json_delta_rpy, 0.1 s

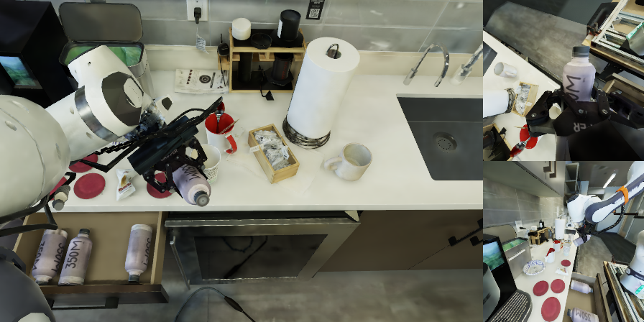R 382 -115 399, -24 -50 -83, -59 76 -28, 63. Camera 13 -203 1047, 56 -3 -82, 2 -100 5

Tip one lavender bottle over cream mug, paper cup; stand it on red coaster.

{"arm": {"position": {"x": 7.8, "y": -24.2, "z": 7.0}, "rotation": {"roll": -2.4, "pitch": 2.3, "yaw": 2.5}, "grip": 0.27}}
